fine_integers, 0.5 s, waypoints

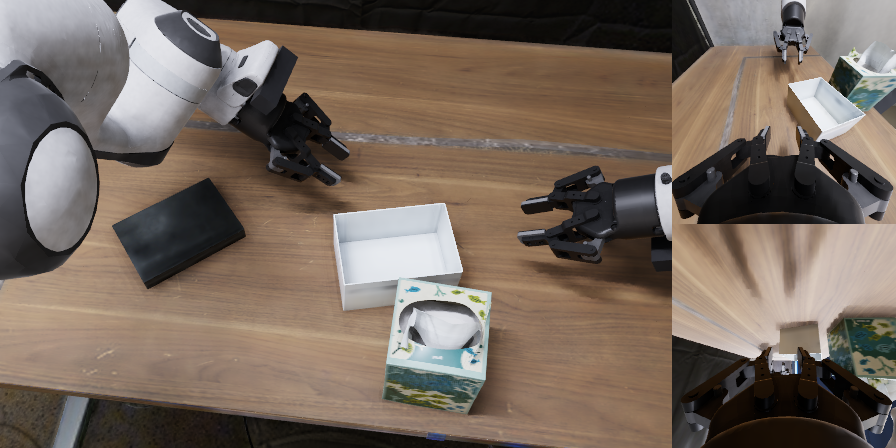R 560 -234 102, 14 81 -57, -99 15 -2, 40. L 634 42 100, -15 -79 -60, -99 17 2, 40. Camera 88 -16 796, 54 5 -84, 10 -100 0
56025,-23433,10197,-15008,17310,7562,4037,63441,4189,10003,15067,-17603,7308,4015

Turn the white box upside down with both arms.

58758,-21438,9084,-17833,15403,9266,4034,55357,5422,11923,18629,-15717,8178,4009
